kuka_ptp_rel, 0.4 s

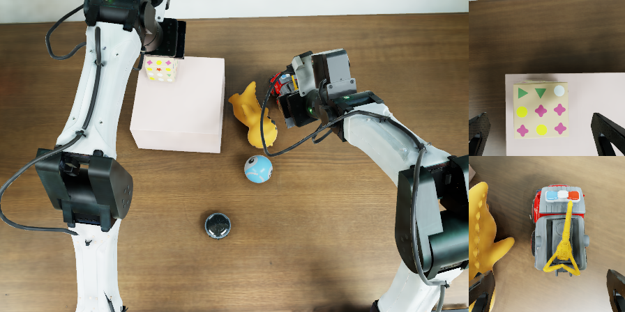R joints 12 110 73 -17 -5 -8, 471 -131 87, 55 21 -81, 36 -93 0, 82. L joints -11 133 140 -71 -2 -4, 538 158 201, 44 -5 -90, -10 -99 0, 80. Camera 21 36 895, 37 -3 -93, -4 -100 1

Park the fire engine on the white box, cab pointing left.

R: PTP_REL {A1 -0.19, A2 -0.08, A3 -1.55, A4 2.67, A5 0.15, A6 -0.16}
R: GRIP(82.5)
L: PTP_REL {A1 0.00, A2 0.00, A3 0.00, A4 0.13, A5 0.00, A6 0.00}
L: GRIP(80.5)
